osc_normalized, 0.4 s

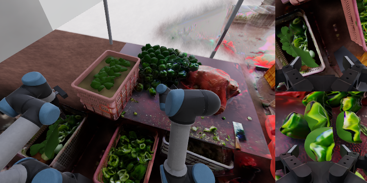R 605 -431 49, 19 -65 -74, -93 -35 6, 85. L 329 396 294, -1 2 -100, -66 -75 -1, 85. Camera -93 -35 984, 65 -4 -76, -4 -100 2

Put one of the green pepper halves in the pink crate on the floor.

[0.005, -0.015, -0.018, -0.002, 0.002, -0.008, -0.06, 0.000, 0.000, 0.000, 0.000, 0.000, 0.000, -1.00]
